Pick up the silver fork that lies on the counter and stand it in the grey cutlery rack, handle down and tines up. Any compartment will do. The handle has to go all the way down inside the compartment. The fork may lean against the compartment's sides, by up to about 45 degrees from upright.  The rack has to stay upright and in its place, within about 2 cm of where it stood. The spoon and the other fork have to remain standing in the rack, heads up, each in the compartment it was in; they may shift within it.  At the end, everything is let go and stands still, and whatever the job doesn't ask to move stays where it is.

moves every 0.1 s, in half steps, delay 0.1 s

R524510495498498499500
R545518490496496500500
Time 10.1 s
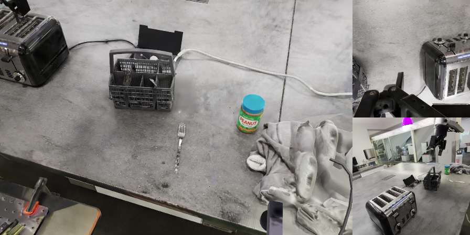C550 R385616435480596522412473539088e361539306

R571530484494494500500
R590538481490492498500
R597540479488490497500
R571526486490492498500
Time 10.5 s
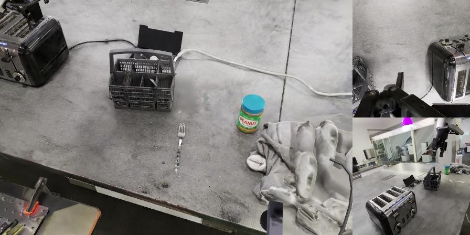C550 R394621433480596520412473539088e362539308

R569524489490490498500
R573526486488488497500
R585530483486488497500
R568522487488490497500
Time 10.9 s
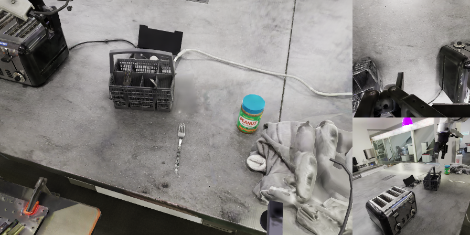C550 R403626430480597516411475538088e364539313

R572526488488490497500
R574530487488488497500
R585536483486488498500
R568526487487490499500
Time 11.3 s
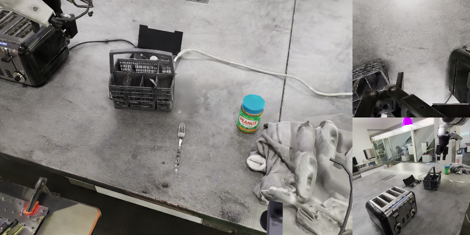C550 R413631428480597511409478536088e367539319

R572528488487490499500
R576532488486488497500
R584538485486488497500
R568528487488490497500
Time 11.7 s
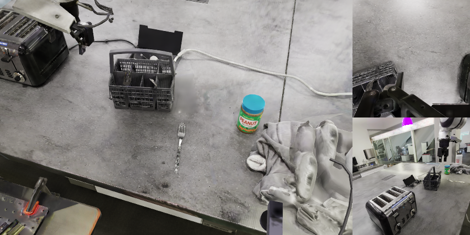C550 R423637426481598506408480534088e370539326

R570530487487490499500
R574532487486488498500
R585538483484488498500
R568528487487490499500
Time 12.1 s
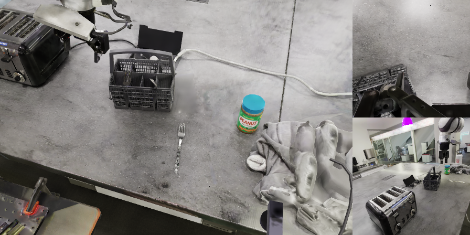C550 R433644424482598500407483532088e374541333

R572532488486490498500
R574534487486488498500
R584538485484488498500
R568528487488490497500
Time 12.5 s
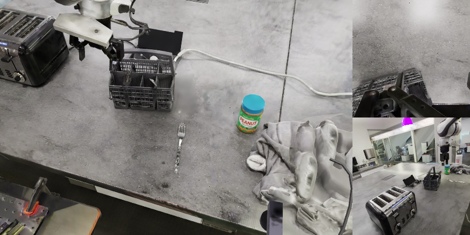C550 R443651422483598494406485530088e378544340

R572532488486490498500
R574534487486488498500
R584540485484488498500
R568530487486490497500
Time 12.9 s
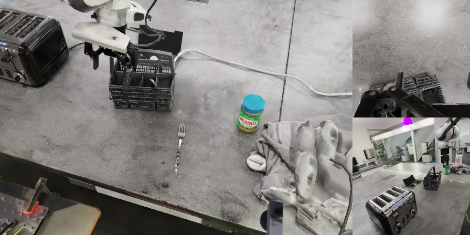C550 R450656420484598490405487528088e382547346

R572534488486490498500
R574536487486488498500
R584540485484488498500
R568528487488490497500
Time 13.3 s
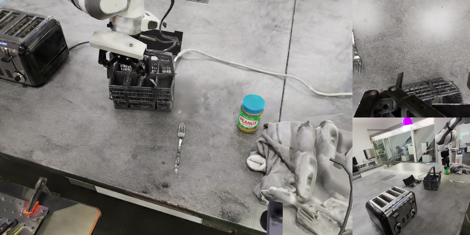C550 R459663418486598484404490526088e387551353

R572532488486490498500
R574534487486490498500
R586540485484490498500
R570530487486490497500
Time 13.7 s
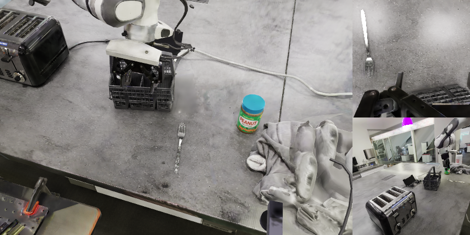C550 R470670416488597478403493523088e392558359

R572534488486490497500
R574536487486490498500
R583540486484490498500
R570528487486492498500
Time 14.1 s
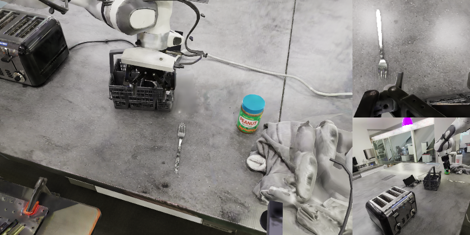C550 R479677414490596473402496521088e398565364

R574532489486492497500
R572530488486490497500
R572528488486490497500
R565526488487492499500
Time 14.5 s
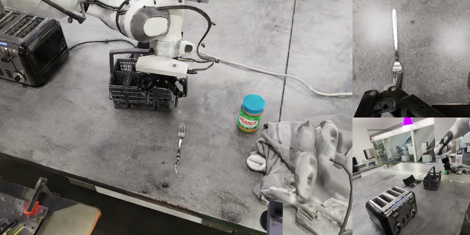C550 R487683412492594468402498518088e403572368

R553516491489492500500
R548510494492494499500
R541506495494494500500
R536502495494496500500
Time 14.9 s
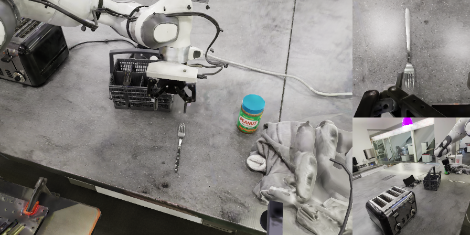C550 R493687411493594466401499517088e406577370

R533500494494496500500
R531500493496496500500
R531500493496496500500
R529500492496496500500
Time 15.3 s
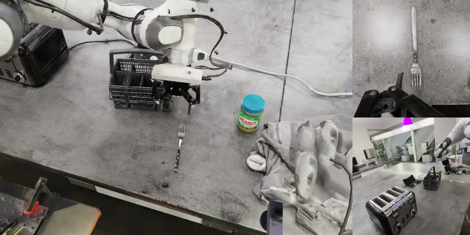C550 R496689411494593465401500517088e408581371

R526498493496496500500
R521496496
R516492498
R512490498
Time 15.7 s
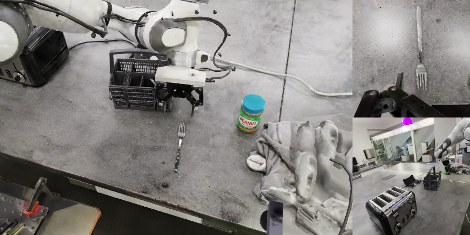C550 R499690410494593465401500517088e409583371

R510490497
R508490497
R508490497
R508490497
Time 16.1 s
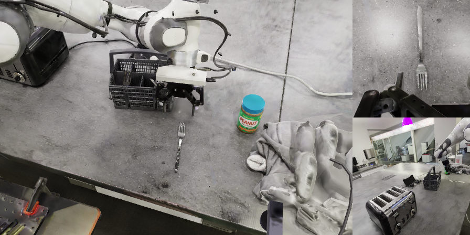C550 R499690410494593464401500516088e410583371

R508494497
R505498498
hold
hold
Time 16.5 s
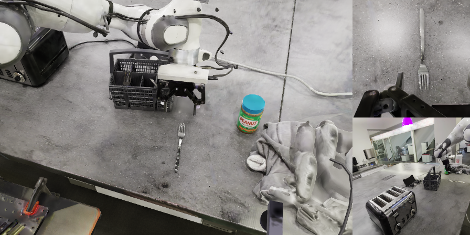C550 R500689410494593463401500515088e410584371

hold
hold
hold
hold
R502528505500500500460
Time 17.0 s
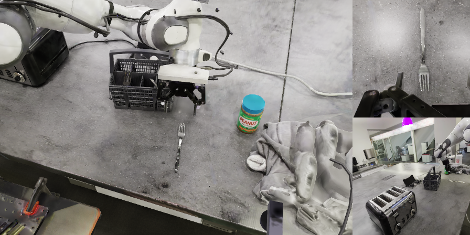C550 R500689410494593463401500515088e410584372

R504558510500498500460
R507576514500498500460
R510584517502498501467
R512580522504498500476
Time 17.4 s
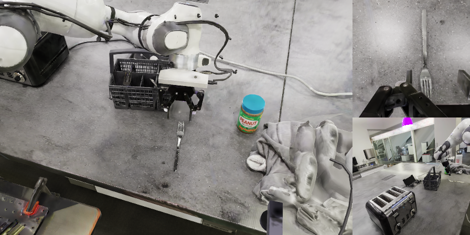C550 R499695409494592461401499514061e411588373

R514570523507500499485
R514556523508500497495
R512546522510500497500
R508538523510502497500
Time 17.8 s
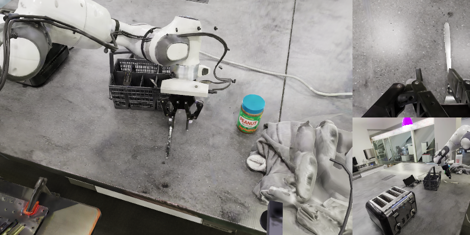C550 R500705410494591459401499513042e413595374

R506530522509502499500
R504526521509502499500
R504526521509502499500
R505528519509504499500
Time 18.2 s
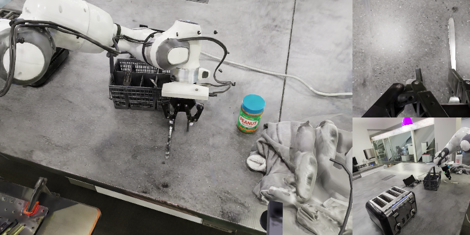C550 R501708410495591459401499512042e414597375

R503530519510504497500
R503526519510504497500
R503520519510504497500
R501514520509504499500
